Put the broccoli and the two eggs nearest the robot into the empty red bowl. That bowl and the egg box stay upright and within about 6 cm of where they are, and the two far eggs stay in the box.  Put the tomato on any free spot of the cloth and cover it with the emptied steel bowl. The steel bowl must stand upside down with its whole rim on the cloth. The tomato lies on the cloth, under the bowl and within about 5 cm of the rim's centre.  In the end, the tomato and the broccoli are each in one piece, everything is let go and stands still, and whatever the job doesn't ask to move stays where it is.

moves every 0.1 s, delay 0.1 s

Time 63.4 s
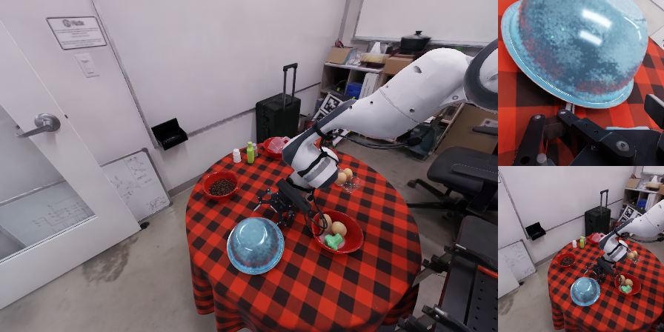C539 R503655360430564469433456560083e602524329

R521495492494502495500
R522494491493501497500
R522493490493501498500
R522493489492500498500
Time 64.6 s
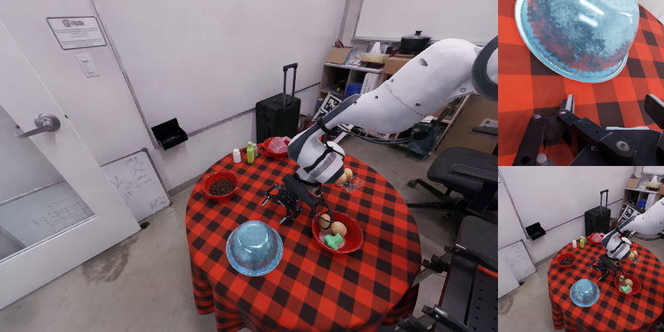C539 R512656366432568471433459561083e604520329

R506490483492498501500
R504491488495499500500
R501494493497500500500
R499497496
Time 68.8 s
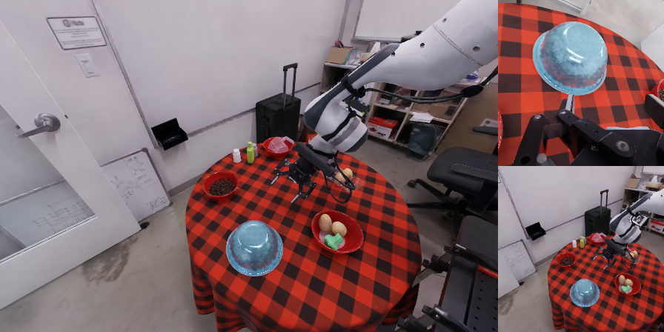C539 R520628367433566466432462562083e612499323

R499501502
R498501501
R498501501
R498501501
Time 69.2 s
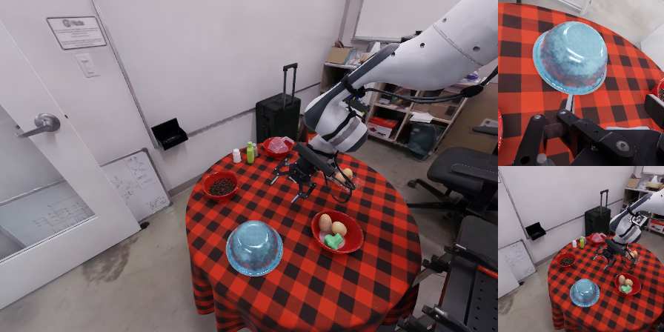C539 R520628367433566466432462562083e612499323

R498500501
R498500502
R499501501
R499501501
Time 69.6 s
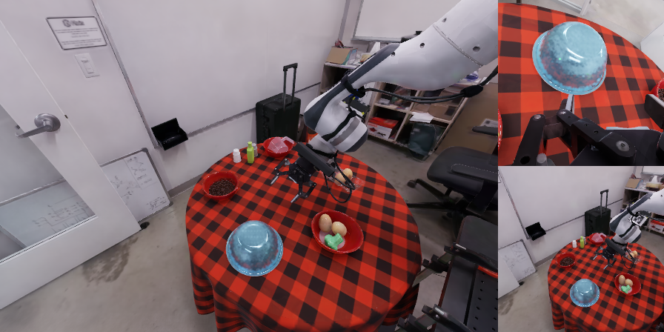C539 R520628367433566466432462562083e612499323

done
